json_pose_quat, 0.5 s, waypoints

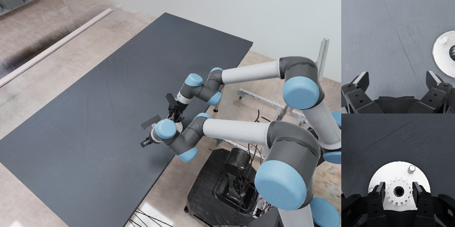R 751 121 89, 23 37 -90, 84 -54 -1, 40. L 747 301 132, 42 -15 -90, -35 -94 0, 85. Camera 368 709 1081, 33 -50 -80, -84 -55 0
{"right": {"position": [0.751, 0.121, 0.089], "rotation": [0.110, -0.855, -0.467, -0.195], "gripper": 0.040}, "left": {"position": [0.747, 0.301, 0.132], "rotation": [0.038, 0.958, -0.172, 0.225], "gripper": 0.085}}

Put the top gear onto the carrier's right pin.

{"right": {"position": [0.750, 0.092, 0.105], "rotation": [0.109, -0.855, -0.467, -0.197], "gripper": 0.000}}
